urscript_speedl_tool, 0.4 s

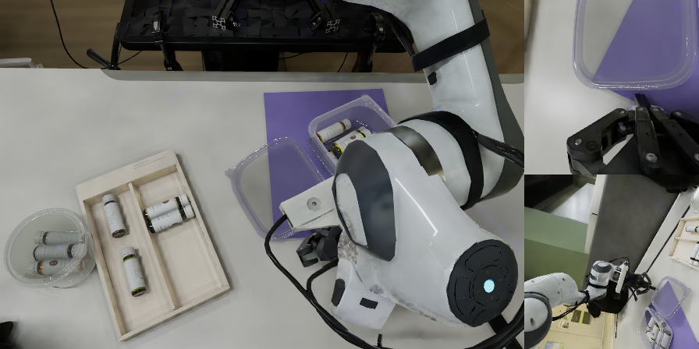R 99 588 196, -22 88 42, 88 0 47, 0. Camera 617, 1 89 46, 100 -1 0

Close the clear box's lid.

speedl(in_tool([0.051, -0.001, -0.006, 0.00, 0.00, 0.00]), a=5)
rq_move(255)
